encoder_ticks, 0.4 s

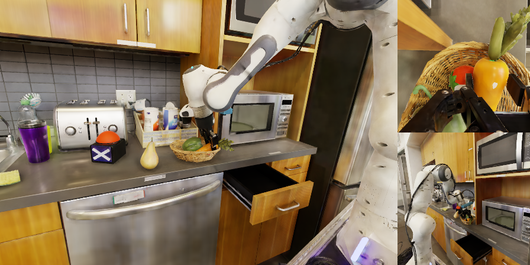R joints -1 15 17 -122 -36 127 -37, 554 75 212, 8 -38 -92, -97 18 -16, 48. Camera -36 607 500, 76 -59 -28, -60 -80 4
2038,2217,2244,664,1633,3496,1621,48

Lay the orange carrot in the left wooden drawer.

2035,2235,2244,674,1634,3504,1631,47
